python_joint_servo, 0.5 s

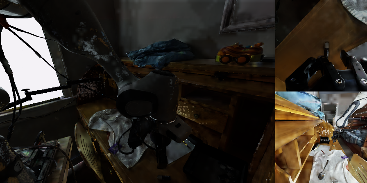R joints -8 19 -6 -129 3 147 10, 523 -133 83, -2 0 -100, 42 91 -1, 30. Camera 357 -394 490, 32 88 -35, 93 -36 -6
arm.servo_j([-0.144, 0.335, -0.105, -2.243, 0.053, 2.574, 0.168])
arm.gripper.move(0.030)

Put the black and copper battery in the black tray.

arm.servo_j([-0.164, 0.395, -0.111, -2.185, 0.079, 2.587, 0.180])
